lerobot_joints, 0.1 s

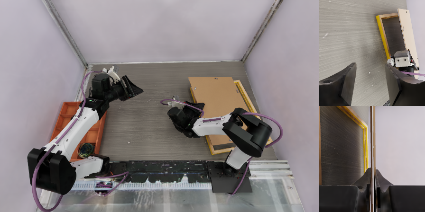R joints 51 97 39 18 78 -38, 308 -192 131, 86 -49 -14, 2 -24 97, 5. L joints -13 70 51 -9 25 -38, 331 135 230, 69 -59 -42, -17 -69 70, 47. Camera -115 14 859, 50 2 -87, 0 -100 -2
{"right_j1.pos": 51.2, "right_j2.pos": 97.5, "right_j3.pos": 38.7, "right_j4.pos": 17.6, "right_j5.pos": 78.3, "right_j6.pos": -37.6, "right_grip.pos": 6, "left_j1.pos": -13.4, "left_j2.pos": 69.7, "left_j3.pos": 51.0, "left_j4.pos": -8.8, "left_j5.pos": 25.0, "left_j6.pos": -38.1, "left_grip.pos": 54}

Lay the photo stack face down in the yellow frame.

{"right_j1.pos": 51.2, "right_j2.pos": 97.5, "right_j3.pos": 38.6, "right_j4.pos": 17.6, "right_j5.pos": 78.3, "right_j6.pos": -37.6, "right_grip.pos": 0, "left_j1.pos": -13.4, "left_j2.pos": 69.5, "left_j3.pos": 50.8, "left_j4.pos": -8.6, "left_j5.pos": 24.8, "left_j6.pos": -38.2, "left_grip.pos": 54}
